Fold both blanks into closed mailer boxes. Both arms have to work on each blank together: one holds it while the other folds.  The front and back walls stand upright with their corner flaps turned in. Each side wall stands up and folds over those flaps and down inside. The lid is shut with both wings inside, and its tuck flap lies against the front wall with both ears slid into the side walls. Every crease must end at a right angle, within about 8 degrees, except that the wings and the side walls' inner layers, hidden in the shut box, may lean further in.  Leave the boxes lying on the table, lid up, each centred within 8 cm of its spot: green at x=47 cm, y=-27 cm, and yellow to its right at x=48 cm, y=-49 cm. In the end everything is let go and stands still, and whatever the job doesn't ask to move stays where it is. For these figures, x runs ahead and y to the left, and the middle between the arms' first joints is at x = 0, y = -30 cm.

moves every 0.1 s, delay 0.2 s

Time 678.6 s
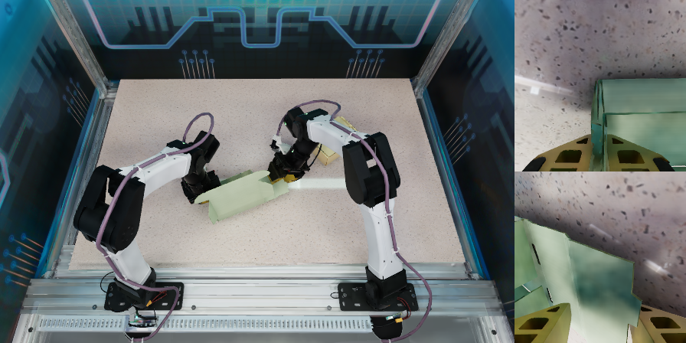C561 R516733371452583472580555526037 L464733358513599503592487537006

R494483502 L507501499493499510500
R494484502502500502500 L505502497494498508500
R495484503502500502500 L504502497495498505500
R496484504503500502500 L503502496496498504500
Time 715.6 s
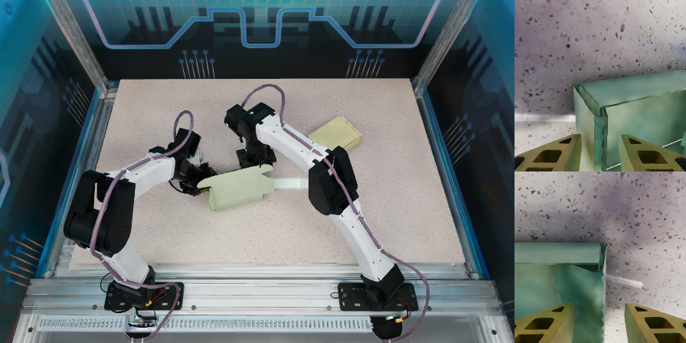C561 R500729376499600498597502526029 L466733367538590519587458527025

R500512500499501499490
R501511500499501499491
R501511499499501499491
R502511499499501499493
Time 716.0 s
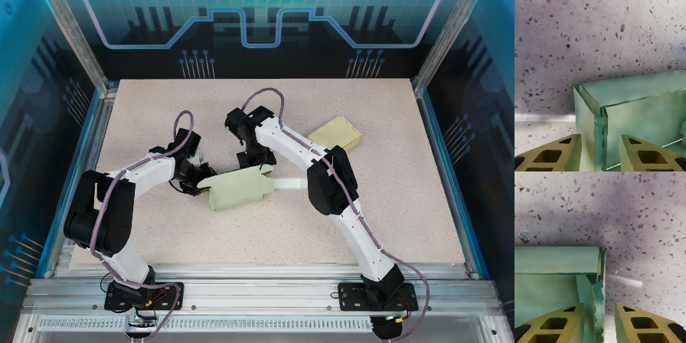C561 R500730376499600497597502526017 L466733367538590519587458527025

R502510498499501499495
R502508499499501499495
R501507499499501499495
R501507499499501499495
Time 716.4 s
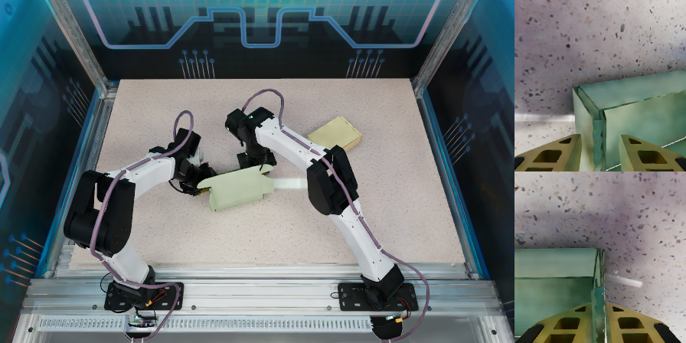C561 R500731376499600497597501526006 L466733367538590519587458527025

R501507499499500499495
R501507499499500499505
R501507499
R501507499
R501507498
R501507498
R501507498
R502507498
R502507498
R502507498
R501507499
R501507498
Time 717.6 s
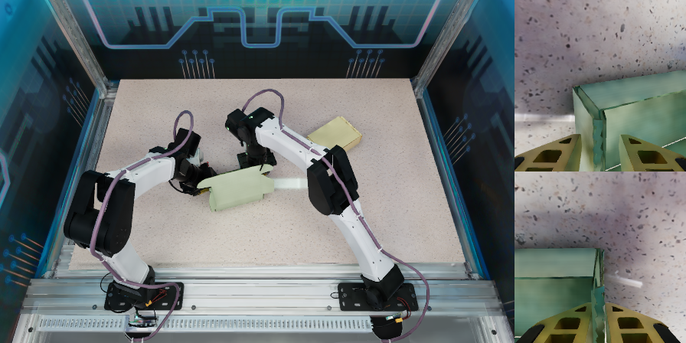C561 R500731376499600497597501526006 L466733367538590519587458527025

R501507499
R501505499 L496494500499501500500
R501504498 L493488500
R501503499 L488475501500503496500
R501502499 L485465501502504491500
R501502499 L480465494504506482495
R501502499 L477470487506509475495
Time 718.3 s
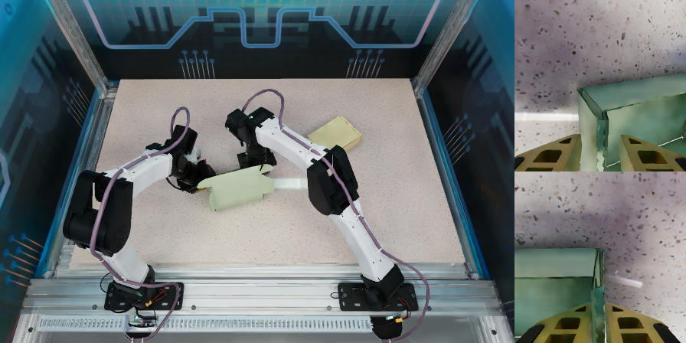C561 R500731376499600498597501526006 L463729369540590519585456528025

R501502499 L475479482506509470495
R501502499 L475488477505509469495
L493490460507500469495
L509487445510491470495
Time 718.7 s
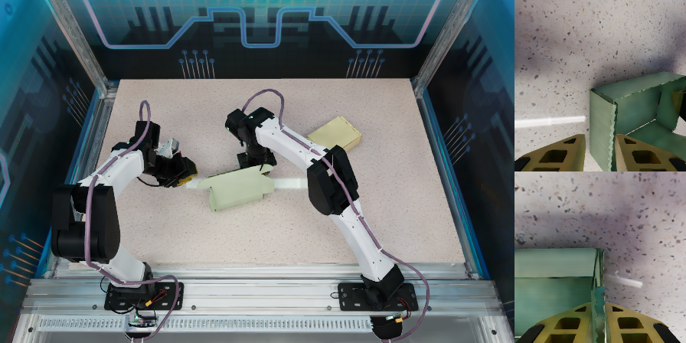C561 R500731376499600498597502526006 L452722370557578525574438525019

L520488432511484472495
L519482441512478473495
L516485462511473480495
L517491475506470485495
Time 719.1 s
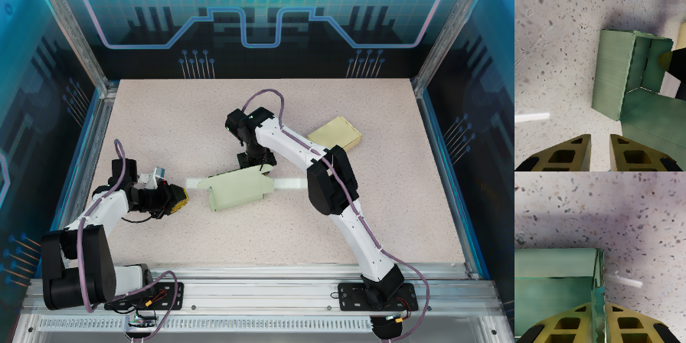C561 R500731376499600497597501526006 L453722347571558540550418530011

L519490483506469488495
L517491487506466490500
L515492501503465489500
L511499514498463490500
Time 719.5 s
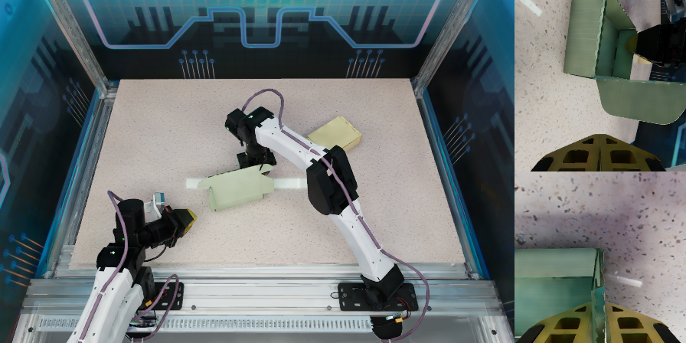C561 R500731376499600497597501526006 L462716337569542559535409523000

L506510525495461495500
L508504529500462497500
L503493526505471495500
L500482521508481492500
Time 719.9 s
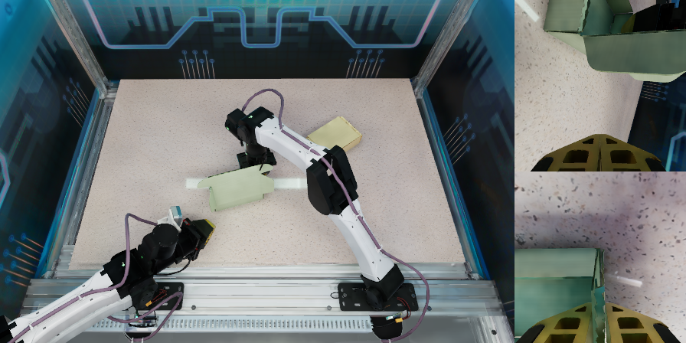C561 R500731376499600497597501526006 L473720332560546566532411533000

L499471525510487488500
L502474525509492489500
L503480526507495492500
L506487523505499495500
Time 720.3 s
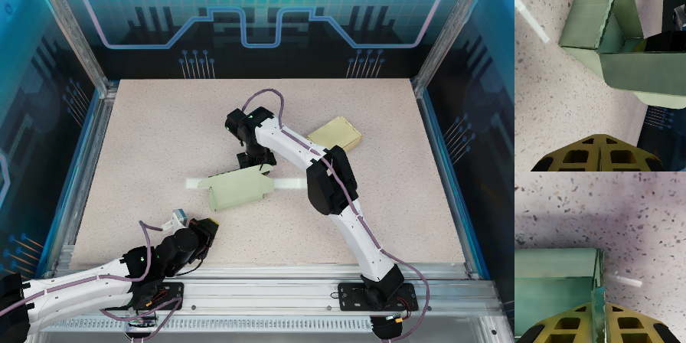C561 R500731376499600497597501526006 L473721337548545576525410537000

L504489515505506497500
L502487510505511496500
L500485504506520496500
L500485499507529496500
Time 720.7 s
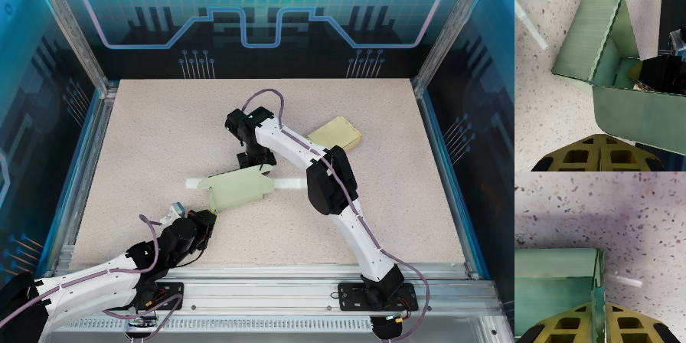C561 R500731376500600497597501526006 L471722342545546576524411540000

L499491496507536498500
L500499491506542500500
L504501491505545500500
L508495494507547499500
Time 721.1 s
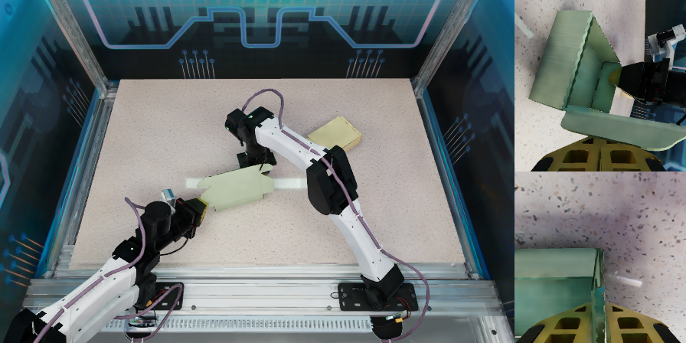C561 R500731376500600497597501526006 L464719348559542569526409533000

L511485503510544496500
L509483507512540495500
L508486509511532496500
L507491510508524496500
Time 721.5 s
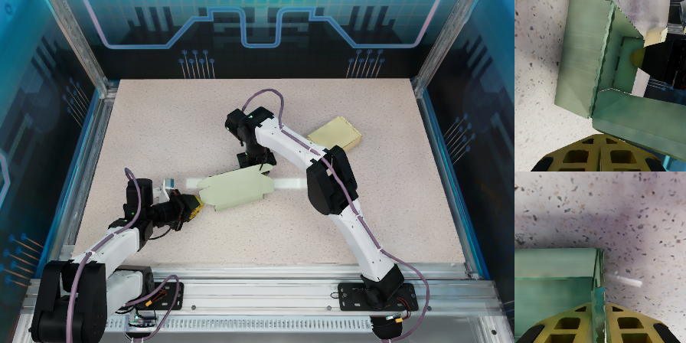C561 R500731376500600497597501526006 L463722351579545542537411527000

L506494502506516497500
L504497495504510497500
L503497492502507497500
L502497494502505497500
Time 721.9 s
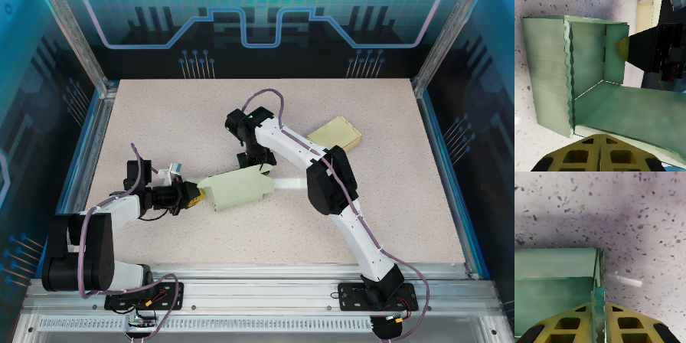C561 R500731376500600497597501526006 L465720355585542530540409516000

L501497496501504497500
L501497497501503498500
L501498498501502498500
L501498499
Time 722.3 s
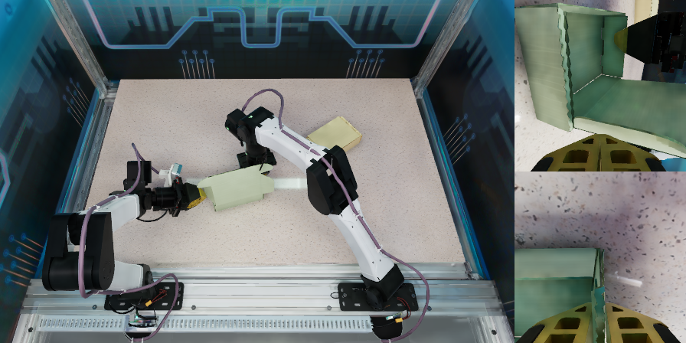C561 R500731376500600497597501526006 L465720354587541528539409514000

hold
hold
hold
hold
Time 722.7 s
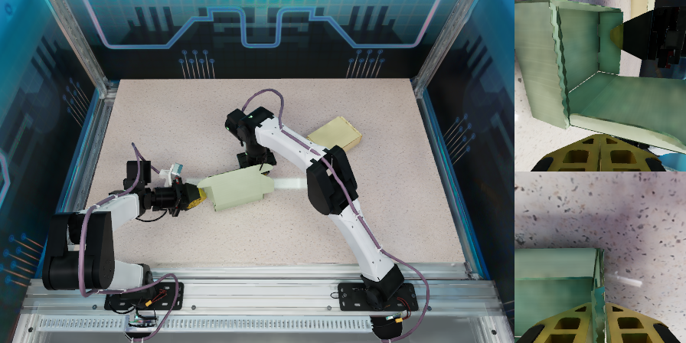C561 R500731376500600497597501526006 L465719354588540527538408512000

L502501505501499499500
L504501510501498498500
L506501512502498497500
L508500511502499497500
L509500508
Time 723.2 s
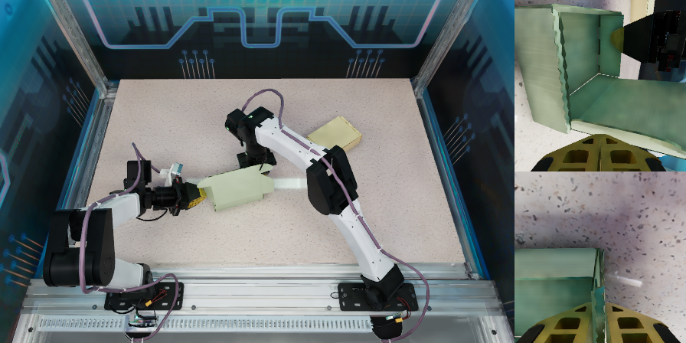C561 R500731376500600497597501526006 L465720355588539528537408513000

L510500506
L509500504
L509500504
L507502501499500500500
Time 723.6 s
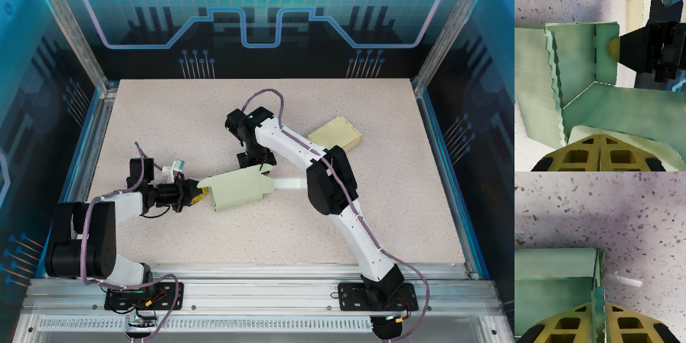C561 R500731376500600497597501526006 L467720358588537529535407512000

L505504498
L490507494497500503500
L477509491495500506500
L475507498490503515520
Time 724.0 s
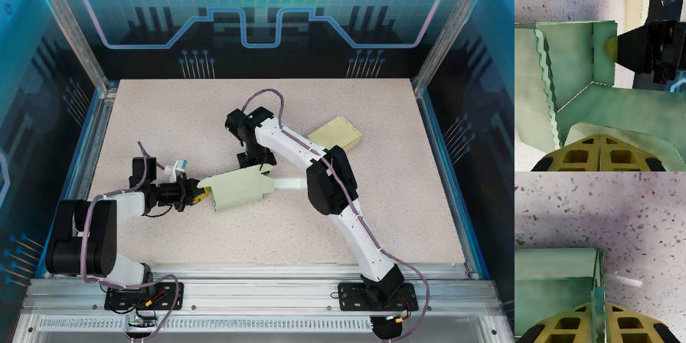C561 R500731376500600497597501526006 L468720358589537527535407512000

L479504505486506524520
L485504510483509530512
L485509507480508533500
L493519498476506536518
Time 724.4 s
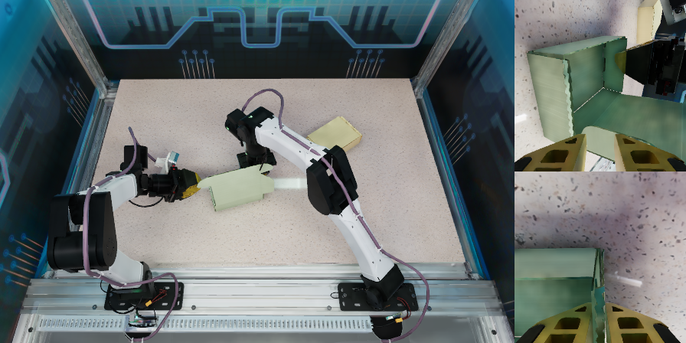C561 R500731376500600497597501526006 L460717366582551525549414515019

L499524492475504538518
L504526490475503540509
L502525493476501541500
L500524496480499539500
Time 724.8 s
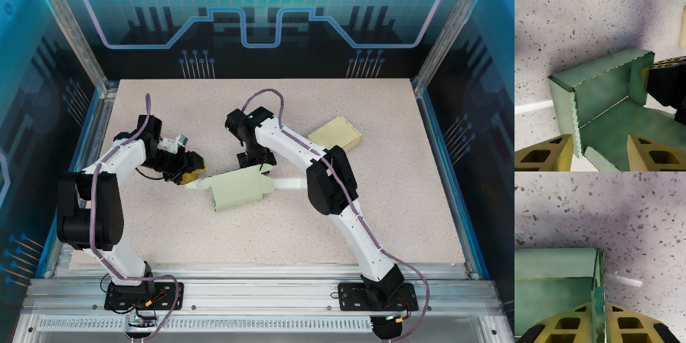C561 R500731376500600497597501526006 L463718370564576508574436521036

L500523495483498537500
L494518490487496529500
L488513488491495521500
L484509488493495514500
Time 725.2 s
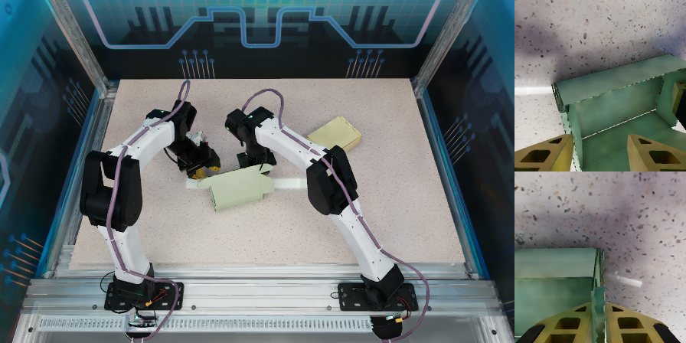C561 R500731376500600497597501526006 L468723373540592496589462523036

L486507490495496511500
L489506492496497509500
L490505493496497509500
L491505494497498507500
